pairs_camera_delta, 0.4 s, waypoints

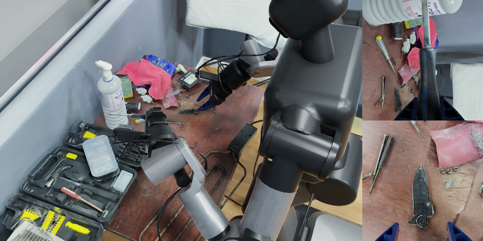R 74 -62 1454, -63 49 61, 1 -77 64, 45. L -96 -11 1154, -26 -39 88, 3 -92 -40, 20. Camera 1131, 0 -63 -77

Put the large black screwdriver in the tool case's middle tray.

R: position x=+0 y=+0 z=-1 rotation rx=+0.0 ry=+0.0 rz=+0.0 grip=+1 | L: position x=-11 y=+29 z=+36 rotation rx=-11.3 ry=+0.9 rz=+6.5 grip=-20
